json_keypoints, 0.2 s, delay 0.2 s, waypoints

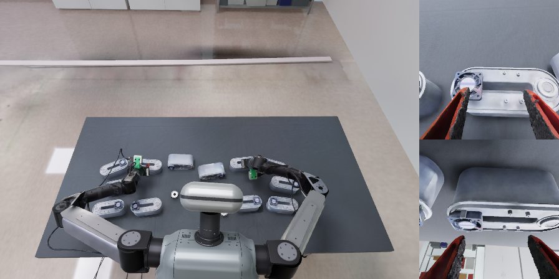R 551 -206 110, 52 8 -85, -20 98 -3, 57. L 492 386 105, 81 1 -59, 0 -100 -2, 57. Camera -129 7 1303, 57 1 -82, 5 -100 2
{"right": {"points": [489.1, -215.6, 212.1, 559.0, -244.3, 111.1, 543.4, -168.4, 108.5]}, "left": {"points": [394.4, 385.6, 175.7, 491.4, 347.7, 104.8, 491.7, 425.1, 106.0]}}

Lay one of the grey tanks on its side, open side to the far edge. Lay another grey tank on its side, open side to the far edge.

{"right": {"points": [496.3, -225.4, 213.6, 565.3, -255.8, 112.3, 550.2, -179.2, 109.2]}, "left": {"points": [394.9, 399.1, 176.7, 490.9, 361.9, 103.8, 491.2, 439.7, 105.9]}}
